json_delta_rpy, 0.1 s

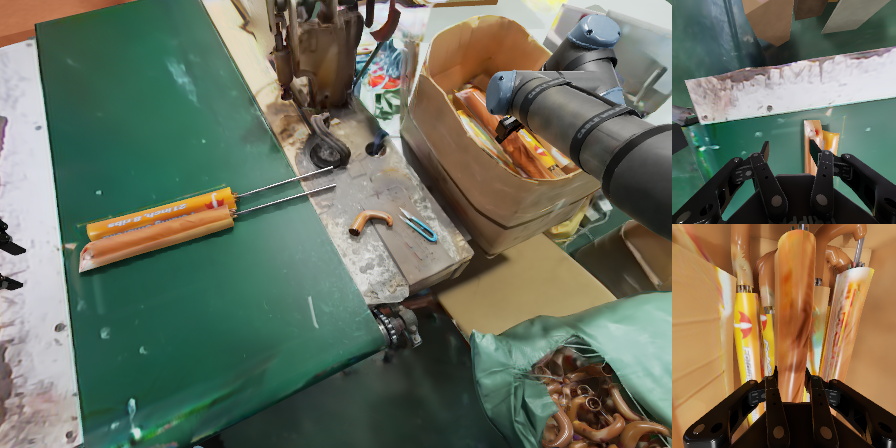R 748 -530 389, 16 6 -99, -37 93 0, 39. L 483 509 495, 1 -9 -100, 98 18 0, 66. Camera 156 1 1080, 50 -8 -86, -15 -99 0

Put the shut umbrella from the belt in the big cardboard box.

{"right": {"position": {"x": 0.1, "y": 0.4, "z": 0.2}, "grip": 0.62}}
